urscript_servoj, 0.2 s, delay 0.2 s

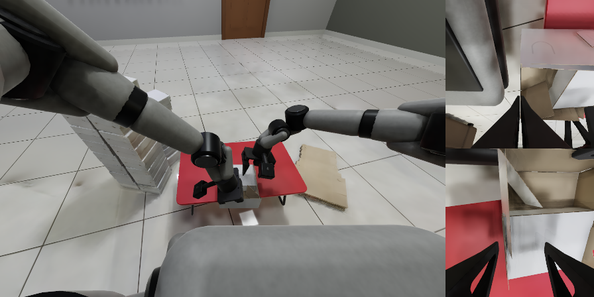R joints -60 39 -72 -91 -26 -48 -60, 403 -52 64, -21 21 -95, 3 98 21, 59. L joints -95 30 -116 -113 -116 -21 9, 301 10 75, -1 -35 -94, 100 0 -1, 1. Torso joints 27. Base. Camera 63 60 542, 70 -1 -71, -1 -100 0
servoj([-1.0508, 0.6870, -1.2585, -1.5823, -0.4616, -0.8330, -1.0511]) # right
rq_move(89) # right
servoj([-1.6596, 0.5181, -2.0271, -1.9789, -2.0257, -0.3726, 0.1558]) # left
rq_move(251) # left
set_torso([0.027])
set_base([0.000, 0.000, 0.0000])

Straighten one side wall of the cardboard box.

servoj([-1.0386, 0.6779, -1.2585, -1.5723, -0.4751, -0.8319, -1.0451]) # right
rq_move(84) # right
servoj([-1.6627, 0.5208, -2.0284, -1.9858, -2.0263, -0.3712, 0.1561]) # left
rq_move(255) # left
set_base([0.000, 0.000, 0.0005])
